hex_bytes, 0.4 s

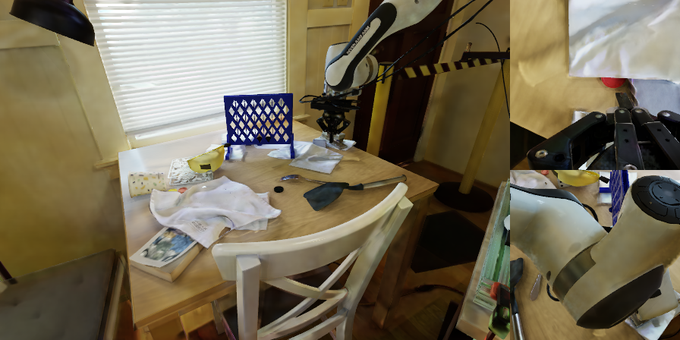R 280 412 973, 0 100 1, -87 -1 50, 0. Camera 470, -3 48 88, 100 6 0

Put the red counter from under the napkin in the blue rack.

8017FD8A0800800800FF6
